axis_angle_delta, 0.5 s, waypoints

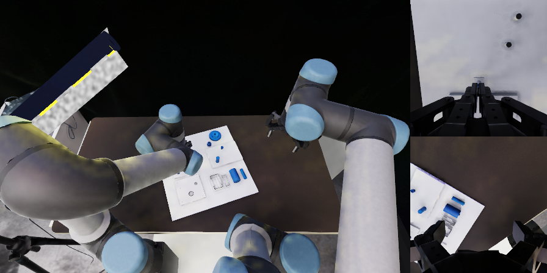R 329 -238 309, -1 3 -100, -65 -76 -1, 85. L 415 140 68, 0 0 -100, 32 -95 0, 3. Camera -87 9 934, 57 2 -82, 1 -100 -1

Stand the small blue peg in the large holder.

right position: 0.0 0.0 0.0
left position: -8.1 -13.2 0.2; rotation: -0.46 -0.89 0.01 0.3; gripper: 0.0
